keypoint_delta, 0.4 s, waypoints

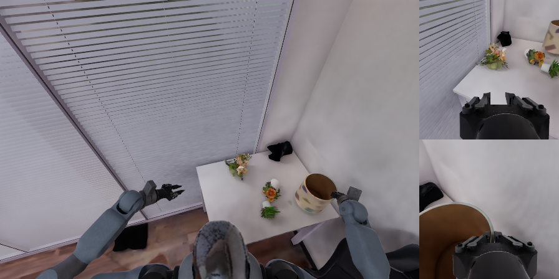R 703 1034 512, 34 68 65, 88 0 -47, 9. L -179 960 506, 62 60 51, 63 0 -77, 31. Camera 1240, -2 74 67, 100 3 0

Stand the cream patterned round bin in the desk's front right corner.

R523518494508500496492500505 L500500500503500496497500504
